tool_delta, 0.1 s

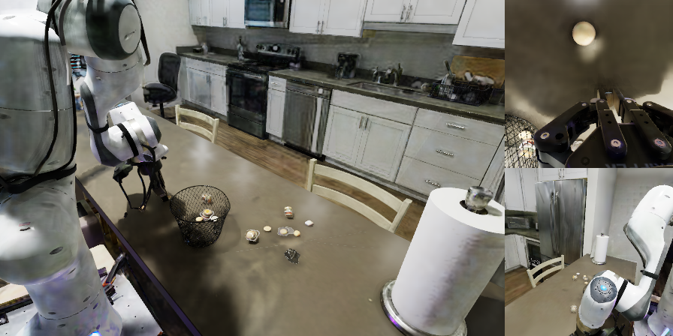R -294 570 831, 25 97 5, -29 2 96, 16. Camera 590, 2 47 88, 100 -4 0

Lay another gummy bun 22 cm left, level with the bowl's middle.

R504506501497501499490
